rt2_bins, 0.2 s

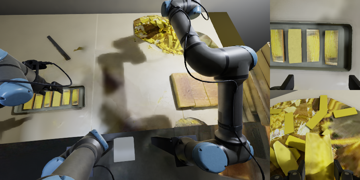R 965 -380 151, 39 -3 -92, -28 -96 -9, 48. L 368 427 174, -1 0 -100, 5 -100 0, 88. Camera 130 20 765, 36 -7 -93, -8 -100 4

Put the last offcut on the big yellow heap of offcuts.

0 138 119 127 126 126 131 113 128 128 128 128 128 128 1
